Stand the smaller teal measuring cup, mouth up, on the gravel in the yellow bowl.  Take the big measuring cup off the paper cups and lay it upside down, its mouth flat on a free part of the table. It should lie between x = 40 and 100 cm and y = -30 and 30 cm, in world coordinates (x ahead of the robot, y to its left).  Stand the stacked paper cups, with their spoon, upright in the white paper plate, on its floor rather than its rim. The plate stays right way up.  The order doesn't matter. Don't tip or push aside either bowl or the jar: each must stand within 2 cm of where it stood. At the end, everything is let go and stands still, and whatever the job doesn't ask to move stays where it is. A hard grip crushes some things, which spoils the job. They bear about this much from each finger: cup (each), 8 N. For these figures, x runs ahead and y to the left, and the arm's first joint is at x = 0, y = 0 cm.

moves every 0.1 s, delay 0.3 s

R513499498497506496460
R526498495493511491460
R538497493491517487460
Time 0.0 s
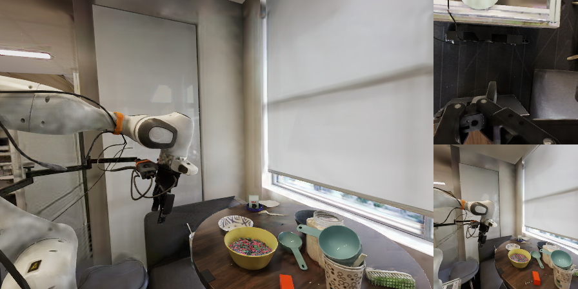C504 R447573403471596495452490587089e370498335

R544496493489519485466
R547494494489520484476
R548493494489520483486
R549493494490521483500
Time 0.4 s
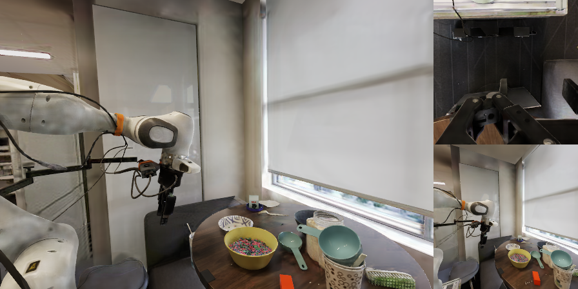C504 R452574401478597493461498592061e370498337

R549493494491521483500
R549493494492521482500
R549493494493521482500
R548493494494521482500
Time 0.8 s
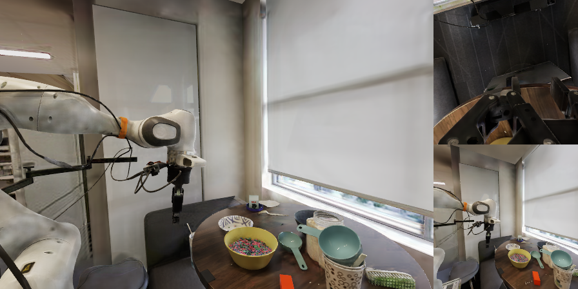C504 R465573399492599487481511598042e370497342

R548492494495521482500
R548492493495521481500
R548492493496521481500
R548493494497520481500
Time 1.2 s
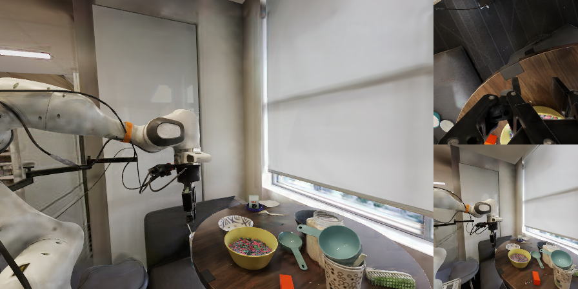C504 R478572396506598482504518598042e371496346

R548493494498520480500
R548493494499520480500
R547493494500520480500
R547493494501519480500
